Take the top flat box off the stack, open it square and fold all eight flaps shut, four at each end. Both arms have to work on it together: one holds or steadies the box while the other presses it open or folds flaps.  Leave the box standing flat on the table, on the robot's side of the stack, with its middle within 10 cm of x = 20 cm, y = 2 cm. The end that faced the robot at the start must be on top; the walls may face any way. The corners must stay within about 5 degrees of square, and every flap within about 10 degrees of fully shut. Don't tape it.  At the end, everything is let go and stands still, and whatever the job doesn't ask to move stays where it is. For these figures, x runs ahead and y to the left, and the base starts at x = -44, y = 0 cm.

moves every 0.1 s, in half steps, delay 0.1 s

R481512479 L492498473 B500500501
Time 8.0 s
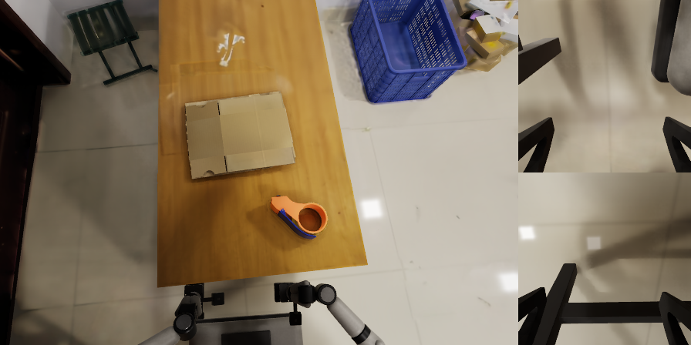C572 R544827230500600501400500497089e606771172 L453827224500600502505502400089e401739165

R462522460 L487494447
R455528449e502500492 L482494435
R473520448e511400513 L480494439e505448444
R487506449 L478494439e510444440
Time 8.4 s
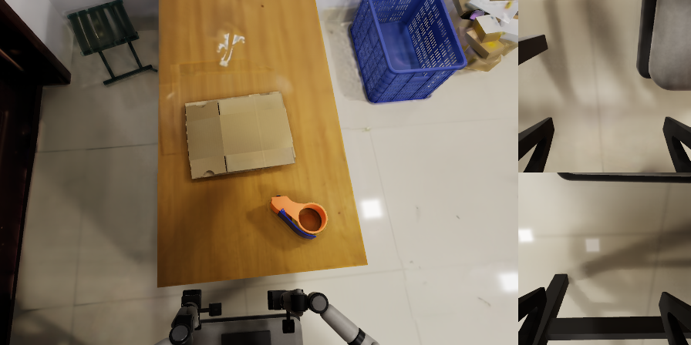C572 R535834217497600497400497497089e606767171 L451826211501600501505501400089e400733157

R508486474508500494500 L479484451
R506486496508502496500 L483486479
R509490490 L491492475
R509492477 L491494475
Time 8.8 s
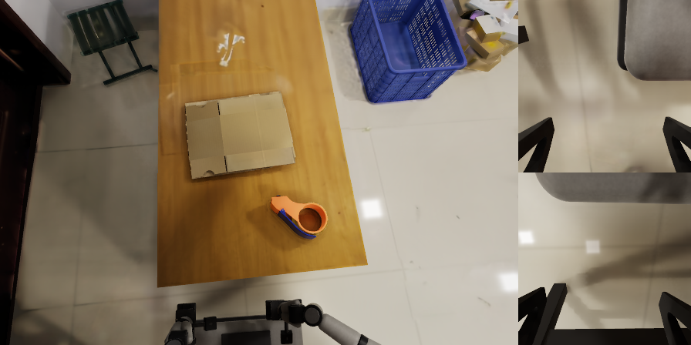C572 R535833212499600499400499497089e607748172 L448825202501600500505500400089e402726147

R515488483 L489494477
R512486495506500498500 L491492487
R509492488 L493494488
R508492494 L494496492
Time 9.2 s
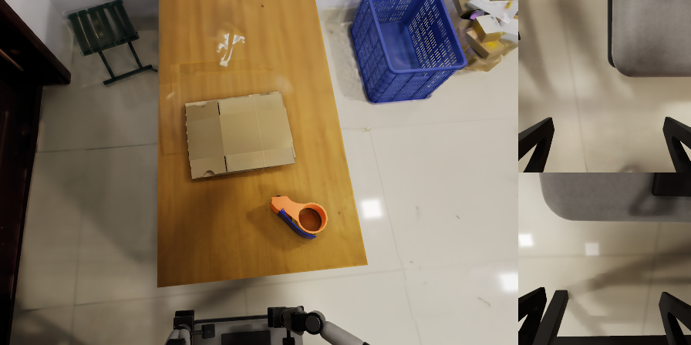C572 R538831207500600500400500497089e606741169 L446824197501600500506500400089e404722142

R506494496 L496496496
R504496494 L496498496
R502496494 L496498496
R502496494 L498498494
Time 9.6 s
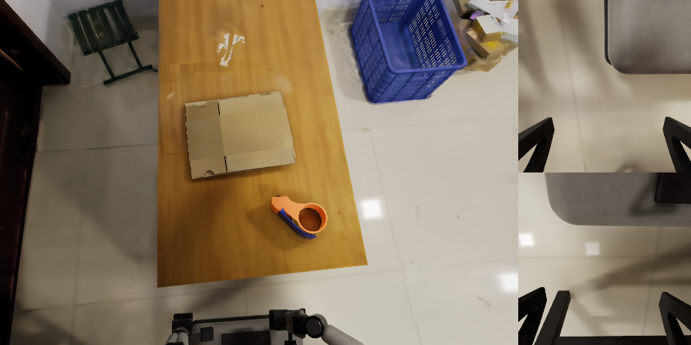C572 R539831206500600500400500497089e606737168 L445824195500600501506501400089e405721138

R502496494 L498498494e513486489
R502498498 L498498496e512486493
Re492484500 L493494516506502502500
Re492486502 L499494518506504502500
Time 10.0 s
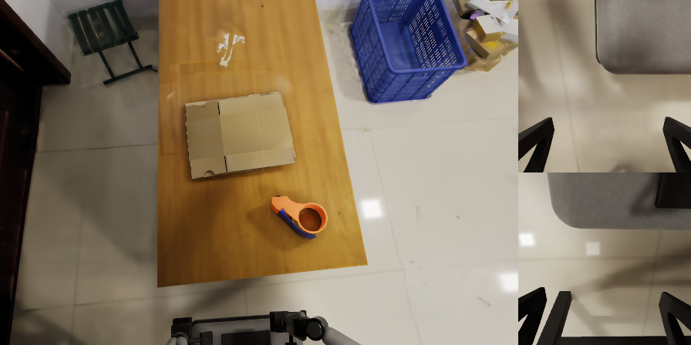C572 R539830203499600499400499497089e605735167 L445823194500600502506502400089e407719136

R501496516
R501496516
R502500508
hold
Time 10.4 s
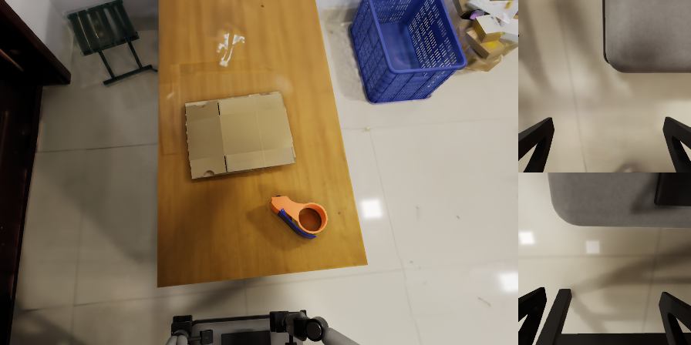C572 R539829205500600501400500497089e605733167 L445823194500600502505502400089e407719136

hold
hold
hold
hold
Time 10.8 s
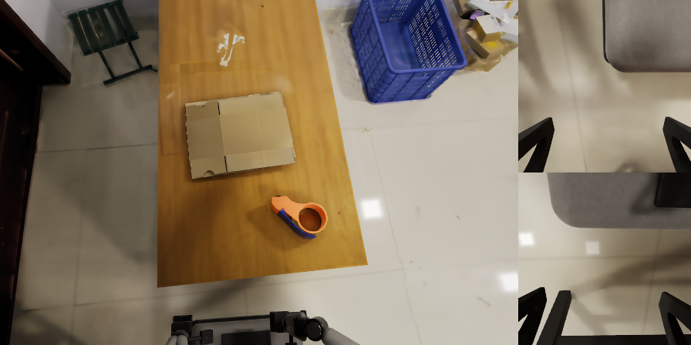C572 R539830205500600501400500497089e604733166 L445823194500600502505502400089e407719136

hold
R498486500e500486500 L500486500e500486500
R500472498e500472500 L500472500e500472500
R500462502e502464502 L501458512e496464506
R502464504e506462506 L499454516e485462515
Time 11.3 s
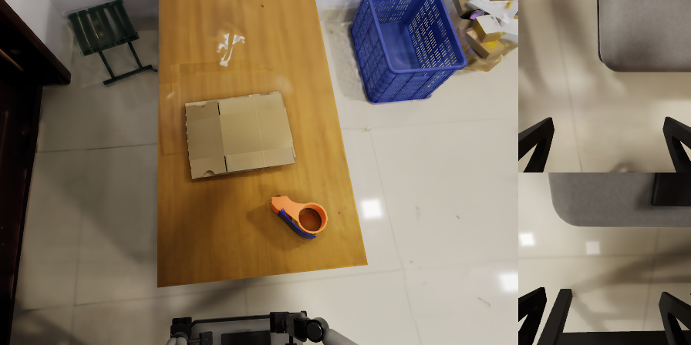C572 R539826205499600501400499498089e604730165 L445820193501600501506501400089e409716134

R502464502e507462512 L501458510e474460527
R500476502e511472519 L502474508e464472538
R498486498e513480521 L502486500e460480540
R498480498e513474521 L500480498e462474536
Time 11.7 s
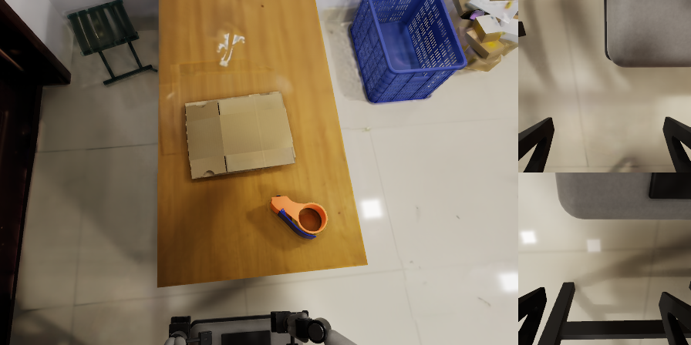C572 R539821206500600502400500498089e603725164 L445815195500600503505503400089e411711132

R498484496e513478519 L500482500e462476538
R498484498e511482517 L504484500e464480534
R500478502e511474517 L504478500e466476532
R500482500e511478517 L502482500e466478532
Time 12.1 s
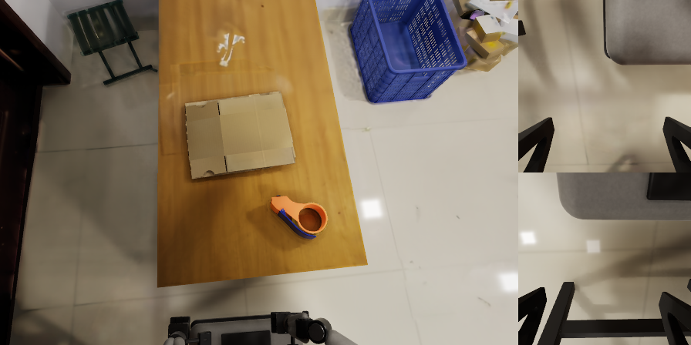C572 R540819205500600501400500498089e603723165 L445813195500600502505502400089e411709133

R500470500e509468515 L502470498e470466528
R500464502e509462513 L502464500e472462526
R498472500e511470517 L502472508e466470534
R498482500e511478517 L502482504e464478536
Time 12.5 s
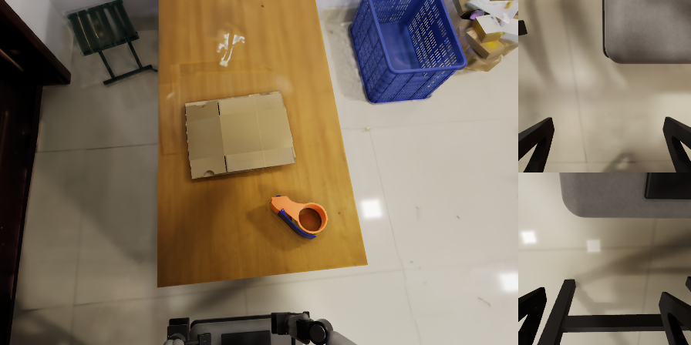C572 R539815205500600501400500498089e603720165 L445808194500600502505502400089e411705132

R500478498e511474517 L502480500e466474534
R500482498e511478517 L502482500e466478532
R500472498e511468517 L502470500e468468530
R498478500e509476515 L504478500e470476526
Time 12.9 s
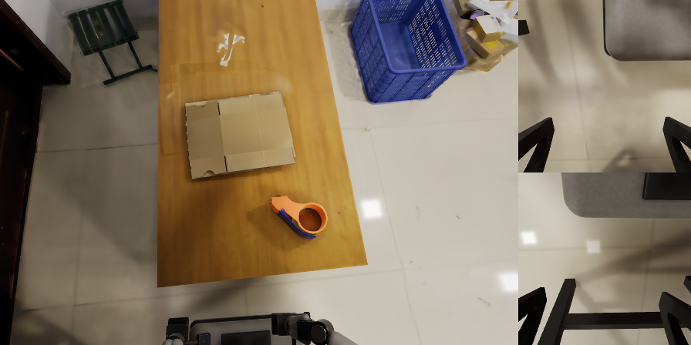C572 R539812205500600501400500498089e603716165 L445806194500600502506502400089e411702133

R498472502e511470517 L504472504e464470534
R500478494e511474515 L502480492e468472530
R500470500e509468515 L502472498e468468528
R500480502e511476517 L500478506e464476536
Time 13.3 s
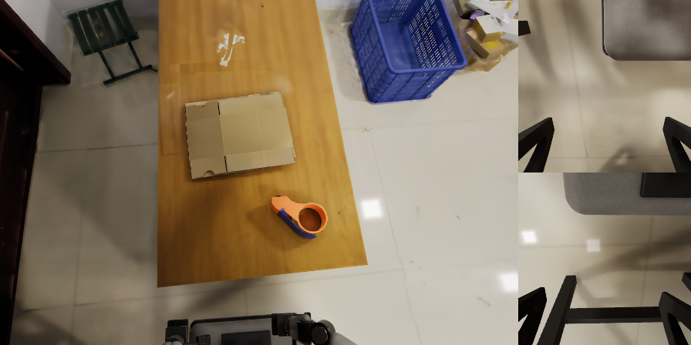C572 R539809206500600502400500498089e603713165 L445803194500600502505502400089e411699132

R500470498e511466517 L502470502e466466534
R502478500e511474515 L502480500e468476532
R498470498e509466515 L504470500e470468528
R500464500e509462513 L502464500e472462524
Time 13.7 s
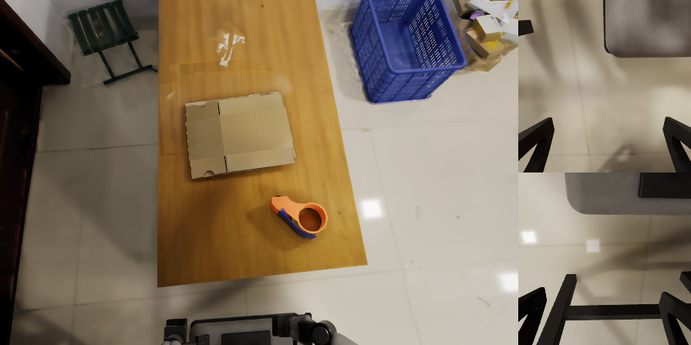C572 R539805205500600501400500498089e603709165 L445799194500600502506502400089e410695133

R500472502e511470515 L502472504e468470530
R500484500e511480517 L502484504e466478536
R500480496e511474517 L502478502e466474534
R500484496e511478517 L502482502e466478532
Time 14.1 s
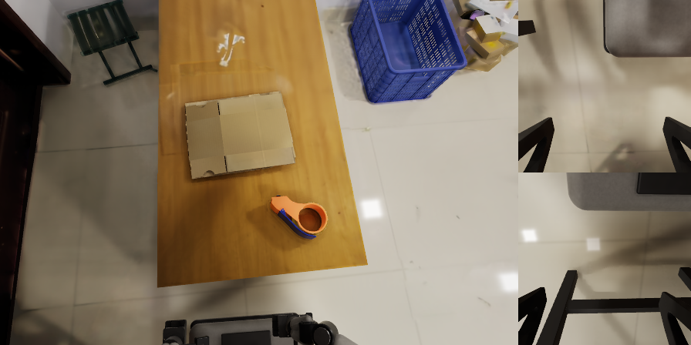C572 R539802206500600502400500498089e603706165 L445796194500600502505502400089e411691132

R500472498e509468515 L500470502e468468530
R500464502e509462515 L502464500e470462526
R500472502e511470515 L502472504e466470532
R500484498e511478517 L502484502e464478536
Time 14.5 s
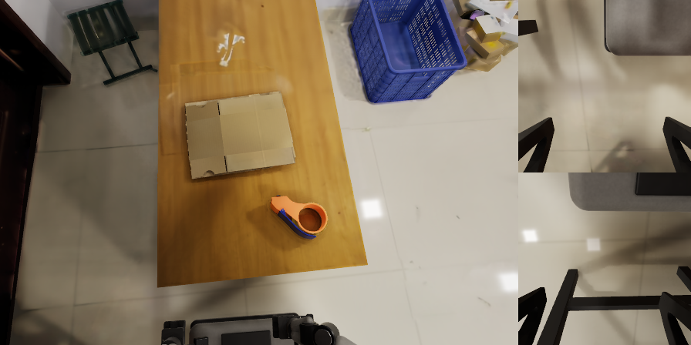C572 R539797205500600502400500498089e603702164 L445791194500600503505503400089e411688132

R500480498e511474517 L502480500e466474536
R500482498e511478517 L502482500e466478534
R500470498e511468517 L502470502e468466530
R502478500e509476515 L504478500e468476528
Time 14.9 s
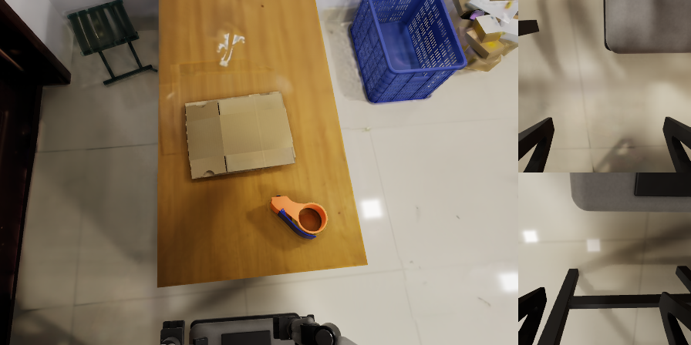C572 R539795205500600501400500497089e603699165 L444789194500600502505502400089e411685133

R498470498e509468513 L504470498e472468526
R500464500e507462512 L502464500e475462523
R500472502e509470515 L500472506e470470530
R500468500e511464517 L500468504e468464532
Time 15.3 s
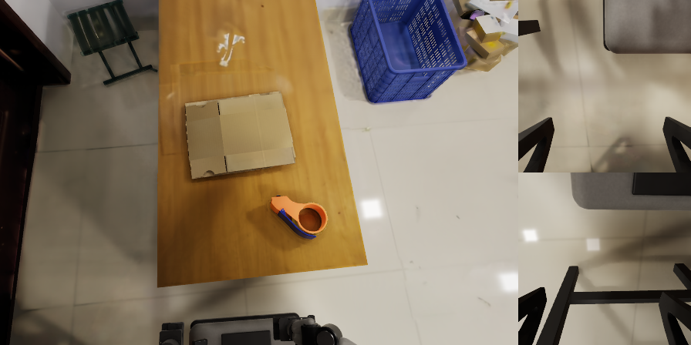C572 R539790205499600501400500497089e603695165 L445784194500600502505502400089e411681132

R500478500e511474515 L502478500e468476530
R500472498e509468515 L504470502e470468530
R502464502e509462513 L502464500e472462526
R500472502e511470515 L502472504e468470532
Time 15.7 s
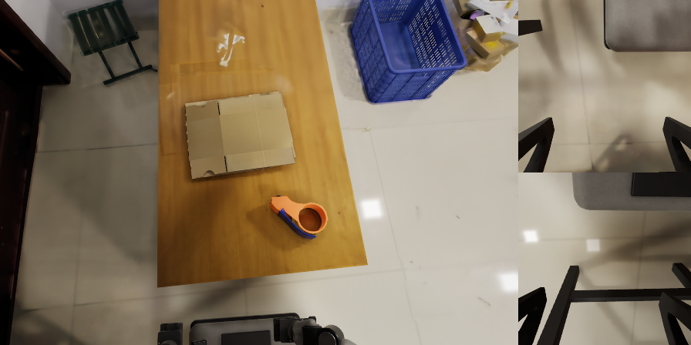C572 R539786205500600502400500498089e603691165 L445780194500600502506502400089e411677133

R500482500e511478517 L500482504e466480534
R500480496e511474517 L502480500e466476534
R500484496e511478517 L502484500e466478534
R502472498e511468515 L502472498e468468530
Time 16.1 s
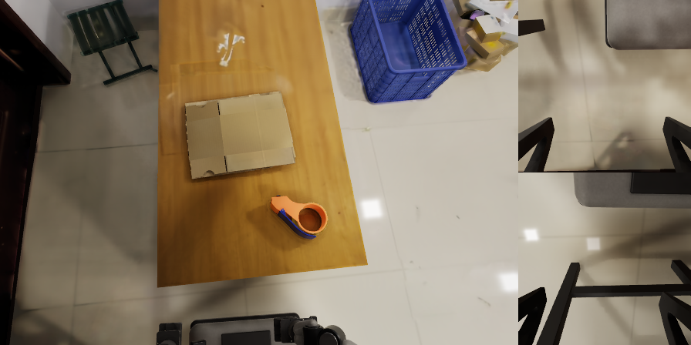C572 R539783205499600501400500498089e603687165 L444777194500600502505502400089e411673133

R502464502e509462515 L504464500e470462526
R500472502e511470517 L502472506e466470534
R500484498e511478519 L502482502e464478536
R500480498e511474517 L502480498e466474534
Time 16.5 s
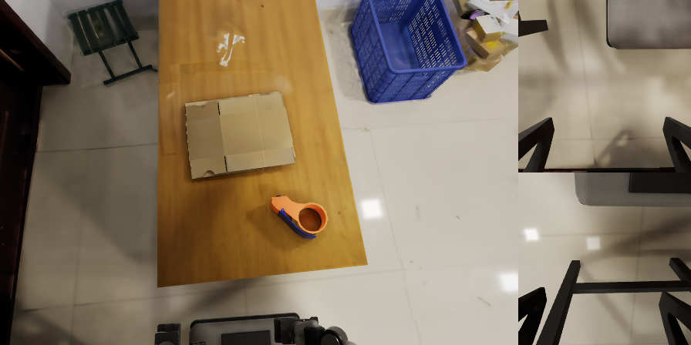C572 R539779205499600502400499498089e603683165 L445773195500600503505503400089e411669132

R500482498e511478517 L502484498e466478534
R500472498e511468515 L502470500e468468532
R502478502e509476515 L502478500e470476528
R500474502e511470517 L502472504e464470534
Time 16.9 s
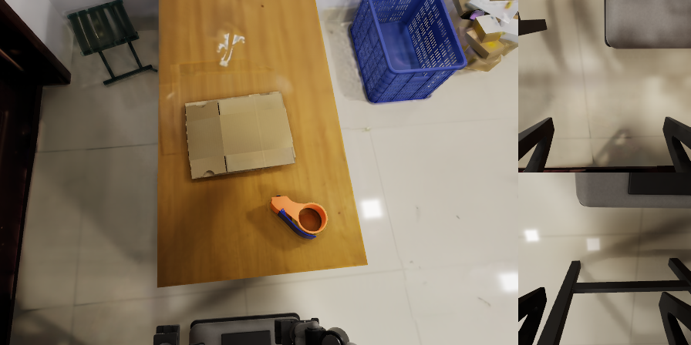C572 R539776206500600502400500498089e603681165 L445769194500600503506503400089e411666132

R502482498e513476519 L502482502e460476540
R502486498e513480519 L504484500e462480538
R502478502e511474519 L502478498e464474534
R500482500e511478519 L502482498e464476534
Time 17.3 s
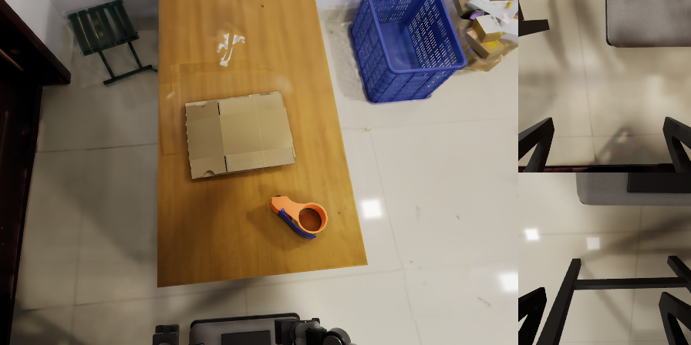C572 R539774205499600501400500498089e603678165 L445768195500600502505502400089e411663133

R500470500e511466517 L502470498e466466532
R502478502e511474515 L502478500e468476530
R500470500e509466515 L502470500e470468528
R500464500e509462513 L502466498e472462526
